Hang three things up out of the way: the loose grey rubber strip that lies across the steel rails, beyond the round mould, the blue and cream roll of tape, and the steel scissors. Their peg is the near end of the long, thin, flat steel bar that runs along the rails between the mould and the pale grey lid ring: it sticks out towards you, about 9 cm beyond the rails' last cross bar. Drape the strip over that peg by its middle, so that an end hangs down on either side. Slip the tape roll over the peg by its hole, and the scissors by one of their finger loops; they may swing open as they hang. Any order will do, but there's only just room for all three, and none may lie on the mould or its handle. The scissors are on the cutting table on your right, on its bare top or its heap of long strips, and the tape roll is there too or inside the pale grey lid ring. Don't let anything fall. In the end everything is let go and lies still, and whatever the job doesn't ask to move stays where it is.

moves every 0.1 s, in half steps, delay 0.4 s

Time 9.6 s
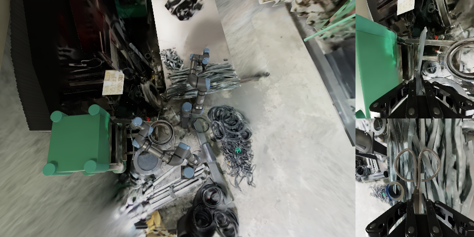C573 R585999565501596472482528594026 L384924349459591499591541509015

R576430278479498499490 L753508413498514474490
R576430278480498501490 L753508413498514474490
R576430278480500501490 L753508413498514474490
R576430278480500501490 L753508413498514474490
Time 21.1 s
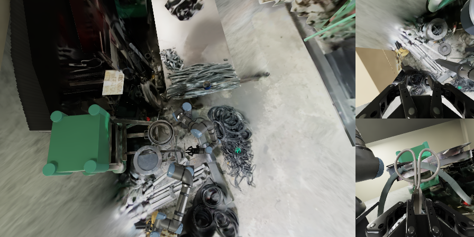C573 R521999309400499497497531595026 L458952132500600500532500595060

hold
hold
hold
hold
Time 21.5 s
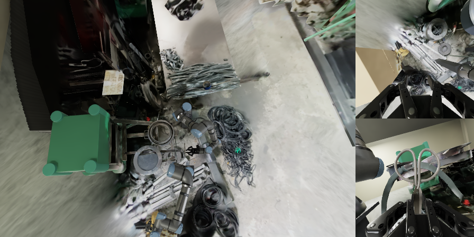C573 R522999309400499497497531595026 L458952132500600500532500595060

hold
hold
hold
hold
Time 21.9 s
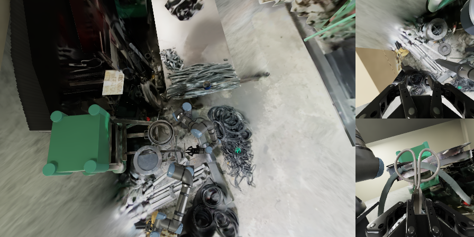C573 R522999309400499497497531595026 L458952132500600500532500595060

hold
hold
hold
hold
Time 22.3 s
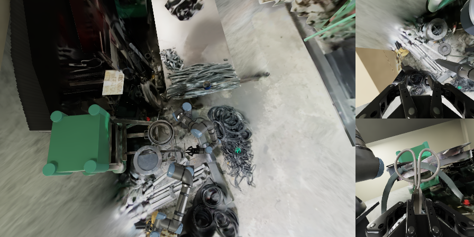C573 R522999309400500497497531595026 L458952132500600500532500595060

hold
hold
hold
hold
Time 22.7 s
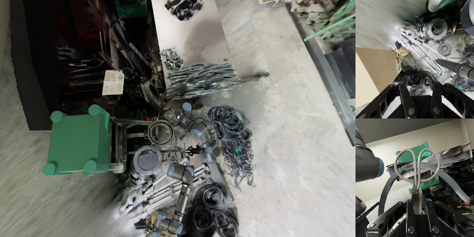C573 R522999309400500497497531595026 L458952132500600500532500595060

hold
hold
hold
hold
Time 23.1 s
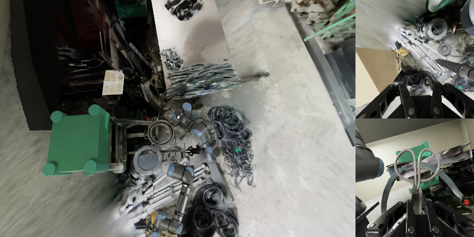C573 R522999309400500497497531595026 L458952132500600500532500595060

hold
hold
hold
hold
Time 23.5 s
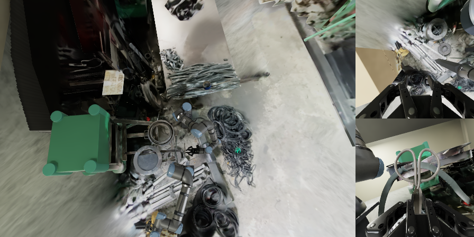C573 R522999309400500497497531595026 L458952132500600500532500595060

hold
hold
hold
hold
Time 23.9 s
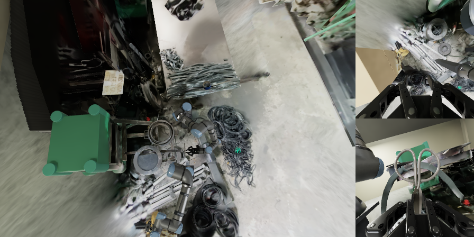C573 R522999309400500497497531595026 L458952132500600500532500595060

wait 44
R482504500
R461506501500502502490
R438508500
R420508501
R409506499
R403504499
R401504497
R398504496
R416512493
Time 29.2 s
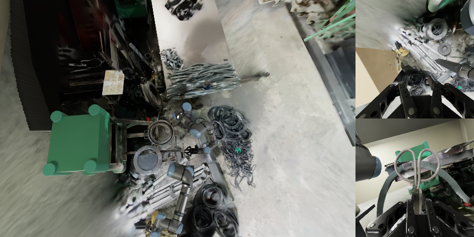C573 R515999309400499498497531595026 L458952132500600500532500595060

R434522491
R456530490
R475536490
R486530491
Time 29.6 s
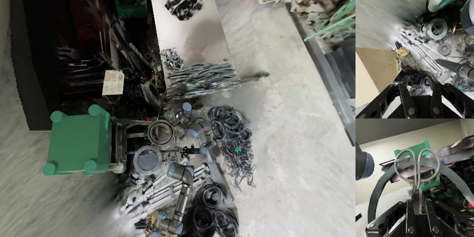C573 R505999308400499498498531595026 L458952132500600500532500595060

R494522493
R497512495
R500506498
R500504498
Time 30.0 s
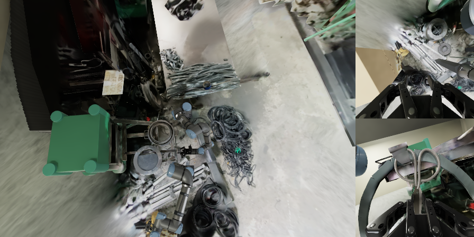C573 R497999307400499498498531595026 L458952132500600500532500595060

hold
hold
hold
hold
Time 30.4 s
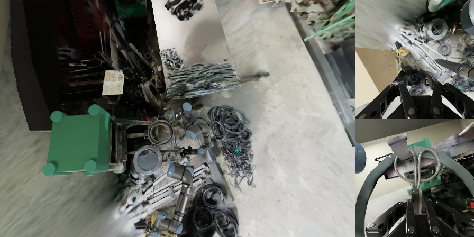C573 R497999307400499498498531595026 L458952132500600500532500595060

hold
hold
hold
hold
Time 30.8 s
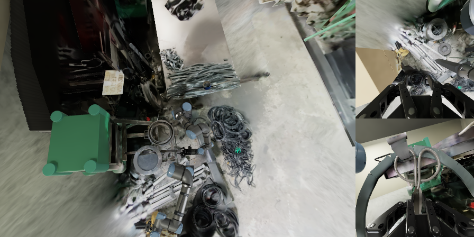C573 R497999307400499498498531595026 L458952132500600500532500595060

hold
R500498500500500500536
R500498500500500500536
R500498500500500500536
R500498500500500500536
R500498500500500500529
R500500500500500500512
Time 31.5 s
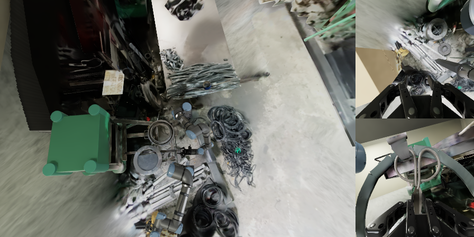C573 R497999307400499498498531595026 L458952132500600500532500595060

hold
hold
hold
hold
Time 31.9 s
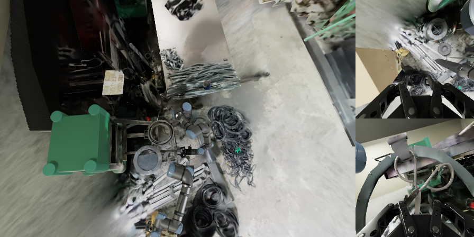C573 R497999307400499498498531595062 L458952132500600500532500595060

hold
hold
hold
R529500501
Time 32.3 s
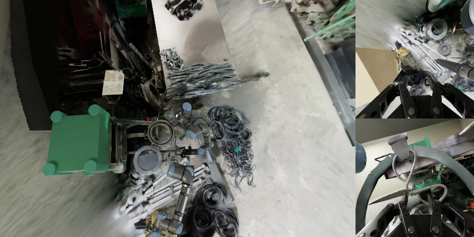C573 R497999307400499498498531595062 L458952132500600500532500595060

R558500503
R601494511502498500500
R638490518504494501500
R664464549511482502500
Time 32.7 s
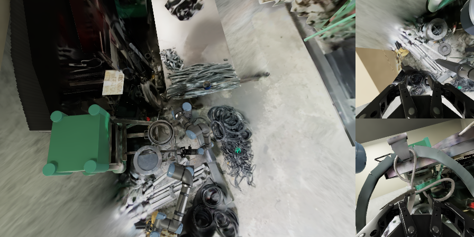C573 R497999307400499498498531595062 L458952132500600500532500595060

R682442580517468502500
R689418609523456503500
R691402629528448504500
R690394642532442503500
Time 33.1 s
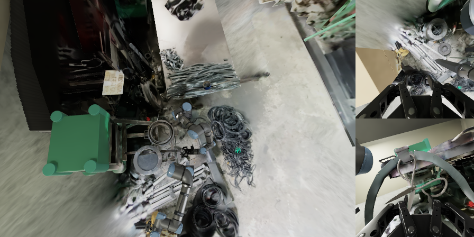C573 R507999308400499497497530595062 L458952132500600500532500595060

R690390648532440503500
R690388650533438502500
R689388652533438502500
R689388652534438504500
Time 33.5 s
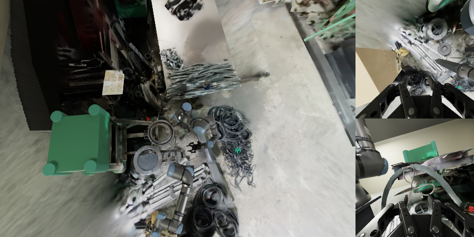C573 R527999317401498484484523596062 L458952132500600500532500595060

R689388654532438505500
R689388654532438505500
R690388656534438504500
R685390663535438502500
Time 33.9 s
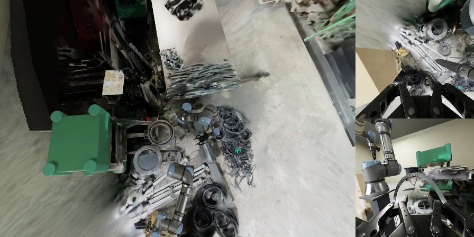C573 R553999336410502457457509590062 L458952132500600500532500595060

R680390669539440499500
R669394682542442496500
R659396692548444493500
R644402708553446489500
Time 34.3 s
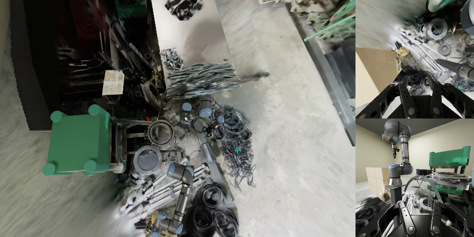C573 R573999352422507438438498578062 L458952132500600500532500595060

R631406720556450486500
R613412732562454483500
R599416740566458482500
R580424750571460481500
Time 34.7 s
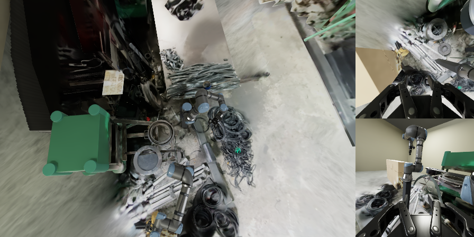C573 R597999375441521422419486557062 L458952132500600500532500595060

R566430758575462480500
R541442764580458481500
R519450769582454482500
R484468769584446488500
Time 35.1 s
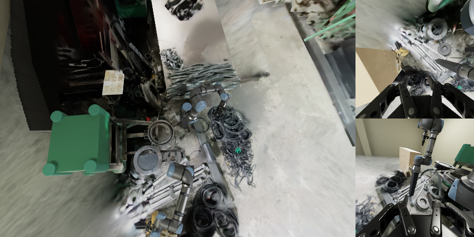C573 R612994402459544420409480536062 L458952132500600500532500595060

R456482770583438493500
R418504758580430499495
R388522745577422504495
R359540725572416507492
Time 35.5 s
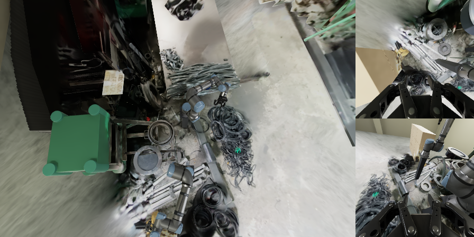C573 R618987433476570433403480514062 L458952132500600500532500595060

R336554710568412508492
R331566703564410509494
R330574701560408510495
R364576703552418510500
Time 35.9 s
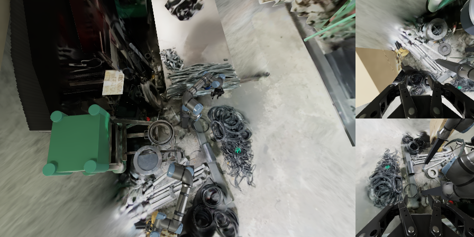C573 R612986460491588453403482485062 L458952132500600500532500595060

R397576704546428510500
R451570697534446506500
R494566691524460505500
R526556667515474503500
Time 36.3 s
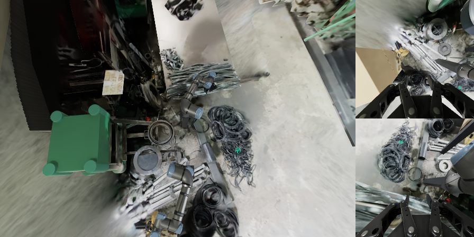C573 R591994489501598481418490443053 L458952132500600500532500595060

R547548645509484502500
R541532603504492501500
R530522565
R519512537
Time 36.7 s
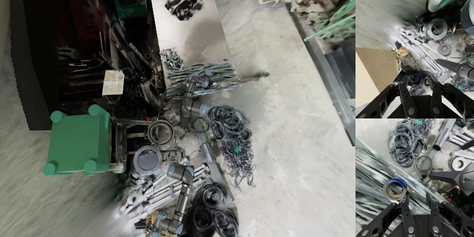C573 R583999510501600496434497425052 L458952132500600500532500595060

R509506519
R504502509
R501500506
hold
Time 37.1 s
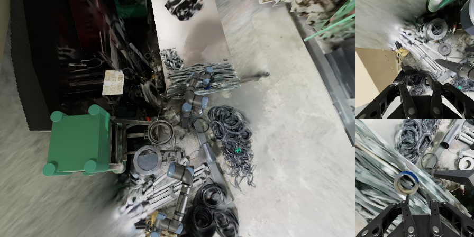C573 R588999527500600499439499421052 L458952132500600500532500595060

hold
hold
hold
hold
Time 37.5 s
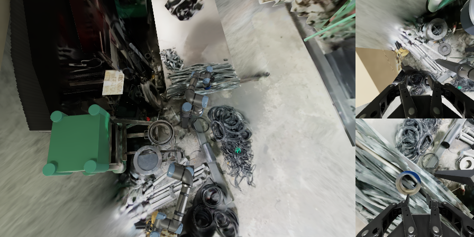C573 R589999528500600499439499421052 L458952132500600500532500595060

R504524489500500500495
R507550480500500500495
R512584466500500500492
R516610457500500500492
R514612464
R510608471
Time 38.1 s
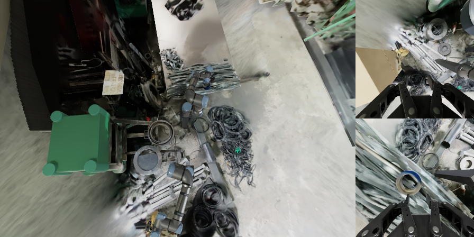C573 R589999529500600500439500420052 L458952132500600500532500595060

R506598480
R503590487
R502566491500500500460
R501546494500500500460
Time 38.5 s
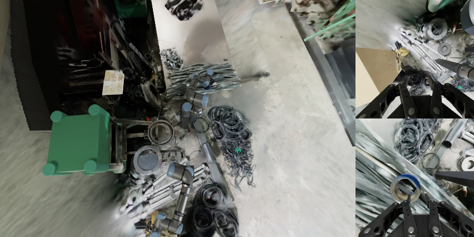C573 R591999525500600500439500420045 L458952132500600500532500595060

R501526496500500500460
R499514496
R500508498500500500470
R500506498500500500483
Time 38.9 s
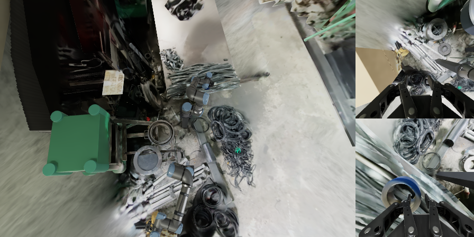C573 R591999523500600500439500420044 L458952132500600500532500595060

R500504498500500500483
R500504498498500500483
hold
hold
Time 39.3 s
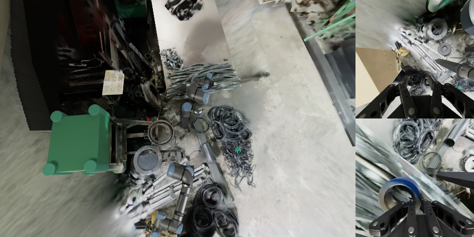C573 R591999523500600500439500420017 L458952132500600500532500595060

hold
hold
hold
hold
hold
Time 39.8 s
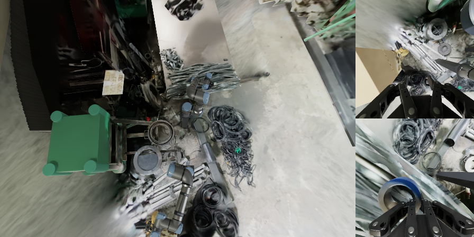C573 R591999523500600500439500420017 L458952132500600500532500595060

hold
R500470498
R501440496
R510402475494508499490
R522370456492516500490
R548360400479536499490
R571358351468552497490
R589364312460566497490
R599368287454576497490
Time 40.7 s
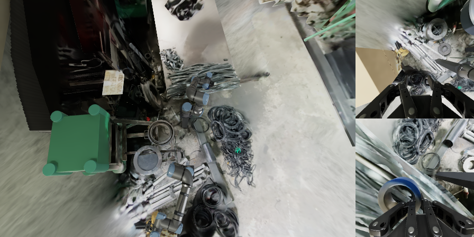C573 R591999522500600499439499420017 L458952132500600500532500595060

R604370274452580497490
R604372265450582498490
R596382255446582498490
R588392249443582501490
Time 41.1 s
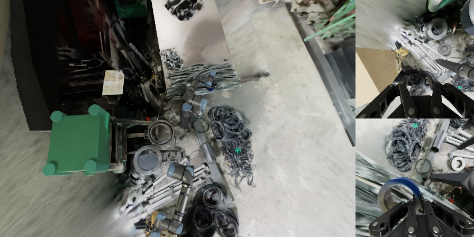C573 R599999507499599488425491434017 L458952132500600500532500595060

R569414237437576505490
R554430228432572508490
R528458222427566513490
R509480218422560519490
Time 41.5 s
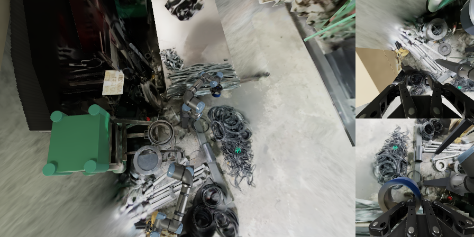C573 R612996480493595469408482466017 L458952132500600500532500595060

R482508218422552525490
R462528223421544529490
R441544228422542533490
R422556235424540535490
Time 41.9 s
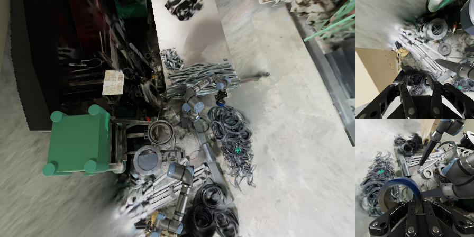C573 R619987448477583449403475502017 L458952132500600500532500595060

R402564244430542535490
R387568251436544534490
R367570262441548530490
R352572270447552529490
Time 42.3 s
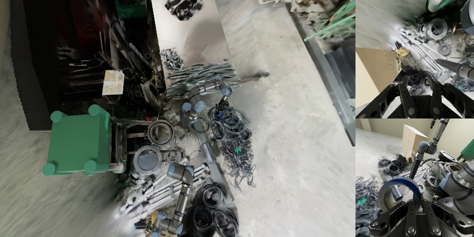C573 R616990414457559432410470531017 L458952132500600500532500595060

R333572285455556525490
R319574294460558522490
R307574306465560517490
R301576313468562514490
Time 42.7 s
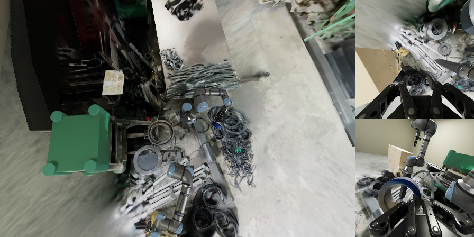C573 R604998384437532429422470555017 L458952132500600500532500595060

R296576319470564511490
R293576321472564511490
R290572334471564509490
R286568346471564507490
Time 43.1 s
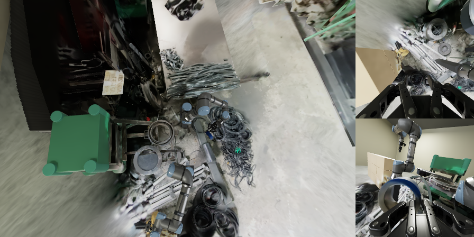C573 R584999358420514442441476577017 L458952132500600500532500595060

R289558374472560505490
R295550399472556505490
R316540427476546502490
R336530449480540501490
